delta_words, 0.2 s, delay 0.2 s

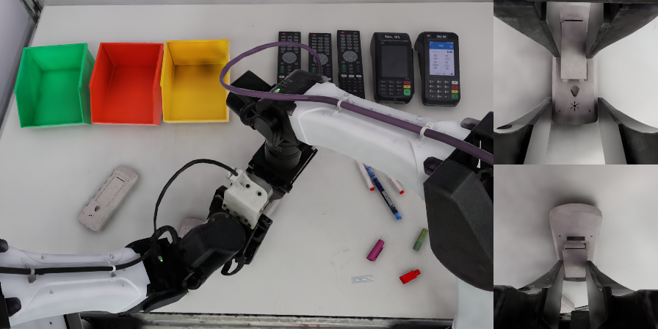R 14 658 253, -1 100 4, 80 3 -60, 24. L -23 683 203, 49 56 67, 80 1 -60, 49. Camera 703, -3 91 42, 100 4 0

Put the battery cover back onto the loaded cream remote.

R right 3 down 11 near 2 tipnear 1 tipright 1 close 5 L right 0 close 19
